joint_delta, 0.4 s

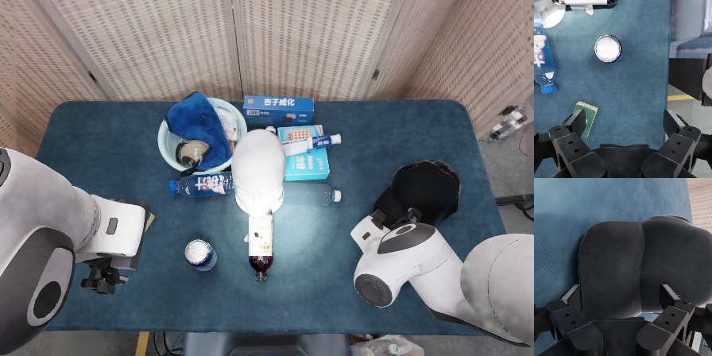R joints -14 13 6 -149 -135 143 31, 468 -372 58, 58 -50 -65, 45 -46 76, 85. L joints -1 -41 -1 -154 -1 113 44, 326 238 298, -1 0 -100, -100 1 1, 85. Camera 238 -14 857, 40 1 -92, 3 -100 1

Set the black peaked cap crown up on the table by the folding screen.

R524421525410550504482501
